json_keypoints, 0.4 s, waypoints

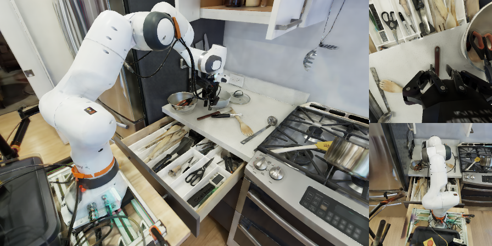R 667 122 74, -14 2 -99, 22 98 -1, 43. Camera -37 -506 632, 52 62 -58, 76 -65 -2
{"arm": {"points": [683.6, 119.5, 192.5, 659.8, 91.6, 74.0, 673.5, 153.0, 73.5]}}

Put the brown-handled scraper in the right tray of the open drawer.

{"arm": {"points": [677.7, 121.4, 140.6, 654.6, 93.5, 22.0, 667.5, 154.9, 21.6]}}
